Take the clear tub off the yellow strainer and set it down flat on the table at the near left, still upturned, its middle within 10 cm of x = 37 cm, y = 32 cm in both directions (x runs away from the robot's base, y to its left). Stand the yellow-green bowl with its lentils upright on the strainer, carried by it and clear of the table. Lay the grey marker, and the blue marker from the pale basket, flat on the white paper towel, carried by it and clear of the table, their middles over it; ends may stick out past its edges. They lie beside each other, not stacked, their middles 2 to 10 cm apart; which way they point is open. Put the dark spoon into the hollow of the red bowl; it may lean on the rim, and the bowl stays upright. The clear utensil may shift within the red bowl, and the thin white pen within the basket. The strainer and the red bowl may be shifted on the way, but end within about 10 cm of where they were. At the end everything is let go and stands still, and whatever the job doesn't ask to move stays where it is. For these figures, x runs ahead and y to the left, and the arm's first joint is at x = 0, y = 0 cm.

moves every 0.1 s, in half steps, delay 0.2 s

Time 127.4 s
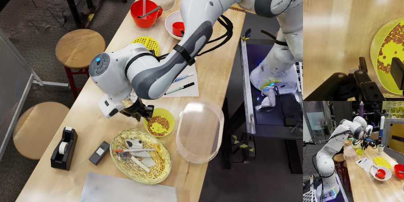C563 R497708333531595495593468482036e576612393

R508524502500504504500
R506522501499504506500
R506522501499504506500
R504520502499504506500
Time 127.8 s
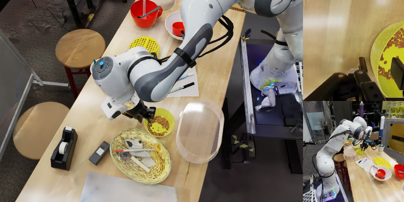C563 R498712333531595495593468483036e576612393

R504514502500504504500
R501508503500504504500
R499504502499504506500
R500504500499504506500
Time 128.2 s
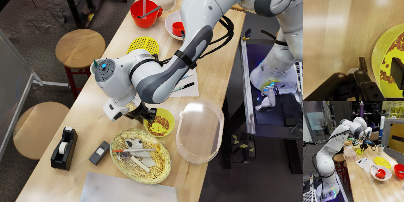C563 R499714333531595495593469483036e576612393

R500504500499504506465
R500504500500504504465
R501502503500504504467
R502500501499504502477
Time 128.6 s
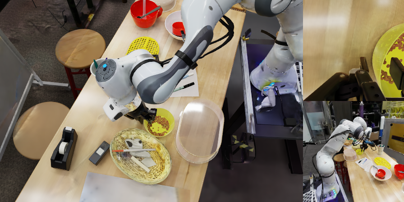C563 R499715333530595495594470483028e577611393

R502500501499502502487
hold
hold
R500500496
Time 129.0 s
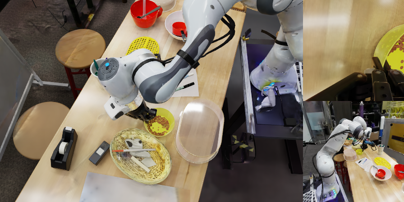C563 R499715334528596495594471481004e577610394

R500502496
R500502496
R500502496
R500502496
R500502496
R500502496
R500502496
R500502496
R500502496
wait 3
R499466529
R499432562501502498497
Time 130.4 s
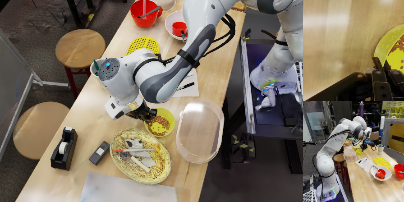C563 R499715333528596495594471482003e578610394

R500420587501504498497
R505416603501504498497
R511422604501504498497
R520444577
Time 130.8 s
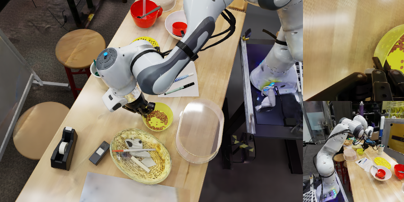C563 R497710340528596493593471479003e579608397

R525460577504504497497
R525472581504506497497
R522476596504508497497
R518478580
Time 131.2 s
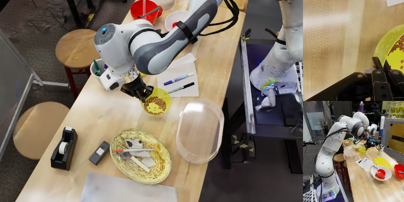C563 R496703352527596491592471475003e583603402

R514478585503506499497
R513480587502508501497
R512480597502510501497
R512480580502506501497
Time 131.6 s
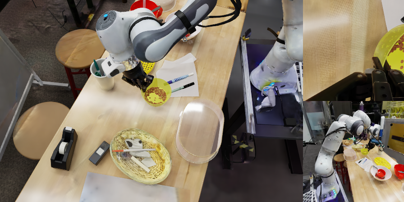C563 R496703363528595490591470470003e585601406

R507480581501506503497
R501480583501508503497
R497480592501510503497
R497482574501506503497
